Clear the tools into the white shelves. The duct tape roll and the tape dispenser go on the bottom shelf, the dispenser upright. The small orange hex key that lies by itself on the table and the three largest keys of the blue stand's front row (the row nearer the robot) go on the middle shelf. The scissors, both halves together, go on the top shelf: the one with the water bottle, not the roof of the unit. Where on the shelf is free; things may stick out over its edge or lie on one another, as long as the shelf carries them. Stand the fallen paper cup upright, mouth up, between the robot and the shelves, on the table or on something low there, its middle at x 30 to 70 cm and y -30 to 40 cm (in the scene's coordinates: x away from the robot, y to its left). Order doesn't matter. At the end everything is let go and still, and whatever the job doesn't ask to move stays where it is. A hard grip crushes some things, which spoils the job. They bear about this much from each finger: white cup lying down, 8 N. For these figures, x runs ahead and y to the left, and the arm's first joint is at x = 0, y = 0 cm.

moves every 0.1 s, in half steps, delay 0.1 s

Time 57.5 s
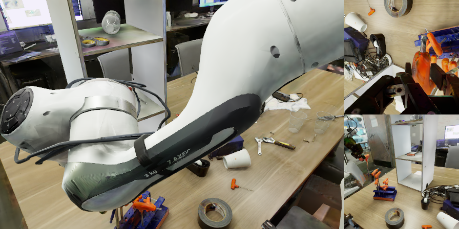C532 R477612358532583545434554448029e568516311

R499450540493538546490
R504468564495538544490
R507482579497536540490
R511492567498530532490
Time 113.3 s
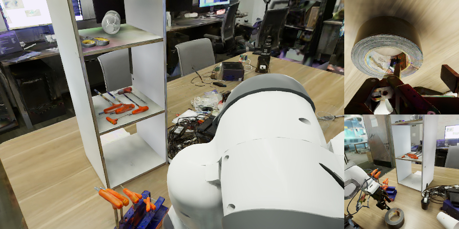C532 R527689387514586549404500527057e528546299

R505552542
R505558550
R502562552
R501558546
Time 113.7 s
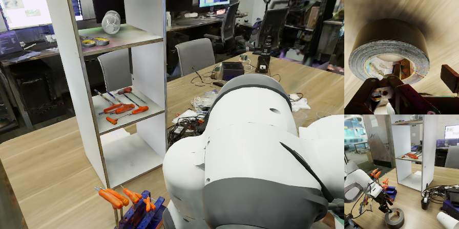C532 R529695390515587548404501527057e525550308

R497552538
R494542530
R491534521
R489524515
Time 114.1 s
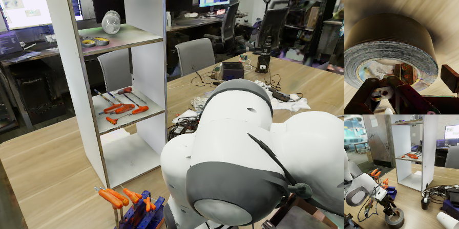C532 R531701395515586548404502526057e522555317

R489516509
R489510507502500506460
R490508505502500506460
R492506505502502506460e499506510
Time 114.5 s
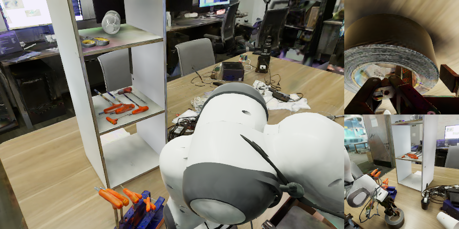C532 R530703396515586548403503526049e522557319

R492506505502502506460e497506508
R496504504502502504464
R500504504502502502469
R500504504502502502469
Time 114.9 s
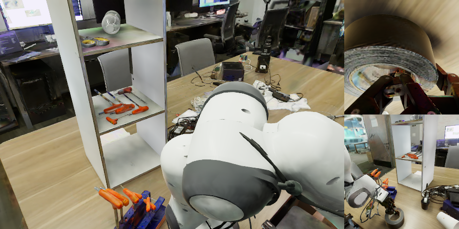C532 R529704396513586548403500526031e522557320

R500504504502502500469
R500504504
R500504504
R500504502
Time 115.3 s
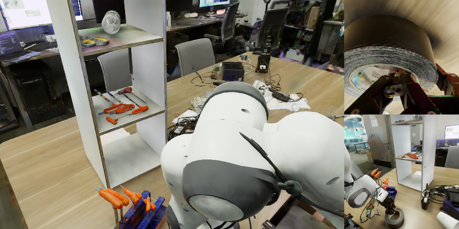C532 R529704396513586549403500526031e522557320

R500504502
R500492502
R500482502
R500466502
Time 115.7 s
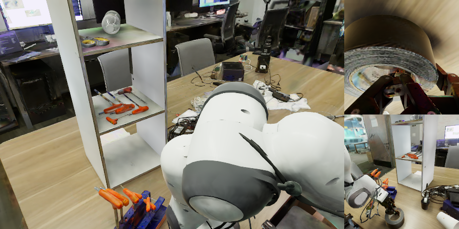C532 R529703396513586549404500527031e522557319

R500450502
R502438498
R503430492
R505422484
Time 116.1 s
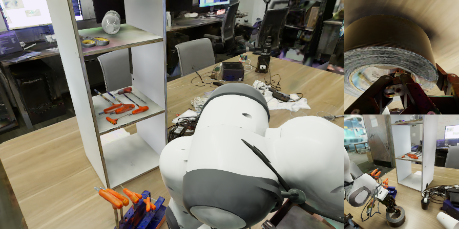C532 R529699399514585551403500526031e522555315

R505416480494502502490
R505432478492500501490
R508450476492500501490
R509466479492498499490
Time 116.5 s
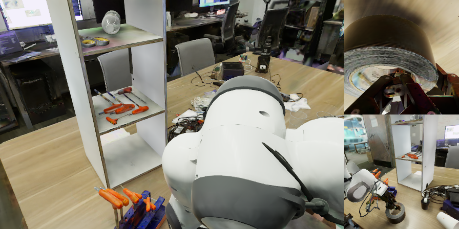C532 R528693399513584552404499527031e524551311

R511474483492498499490
R509478487492498497490
R507478486494498500490
R501478488494496500490
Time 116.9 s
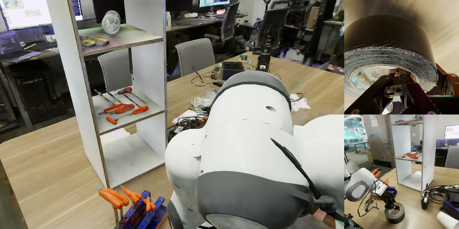C532 R529691398514585551404499528031e525549310

R497482490496496500490
R497488492496496500490
R496494496
hold
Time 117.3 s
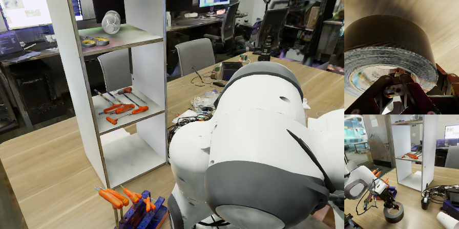C532 R529689396513586549404499527031e528546309

R500502504
R502504506
R502504506
R500504506
R500504506
R500504506
R500504506
R500504506
R500504506
R498504506
